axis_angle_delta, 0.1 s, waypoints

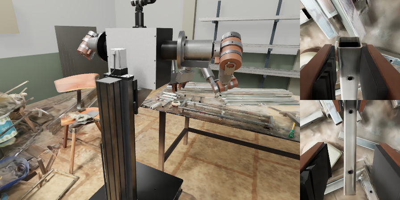R 468 -56 144, 15 32 -94, 91 -41 1, 31. L 495 9 98, -9 -18 -98, 91 -41 0, 16. Camera -874 -528 557, 81 46 -35, 49 -87 0

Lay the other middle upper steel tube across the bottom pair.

right rotation: -0.97 -0.11 0.22 0.4; gripper: 3.1
left position: -0.1 -0.1 0.1; rotation: 0.27 -0.80 -0.53 0.2; gripper: 0.0
